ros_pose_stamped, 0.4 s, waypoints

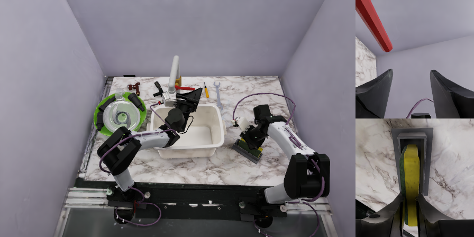R 264 -262 83, 14 22 -97, 83 -56 -1, 13. L 405 17 287, 96 -19 18, -20 -9 98, 59. Camera -162 30 974, 53 8 -85, 10 -99 -3
right_pose: {position: {x: 0.2642, y: -0.2617, z: 0.0830}, orientation: {x: -0.875, y: -0.467, z: -0.113, w: 0.064}}
right_gripper: {position: 0.0130}
left_pose: {position: {x: 0.4050, y: 0.0171, z: 0.2873}, orientation: {x: 0.521, y: 0.373, z: 0.525, w: 0.561}}
left_gripper: {position: 0.0591}

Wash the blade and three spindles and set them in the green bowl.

right_pose: {position: {x: 0.2677, y: -0.2603, z: 0.0780}, orientation: {x: -0.879, y: -0.459, z: -0.113, w: 0.063}}
right_gripper: {position: 0.0000}
left_pose: {position: {x: 0.4050, y: 0.0172, z: 0.2873}, orientation: {x: 0.520, y: 0.373, z: 0.525, w: 0.561}}
left_gripper: {position: 0.0598}
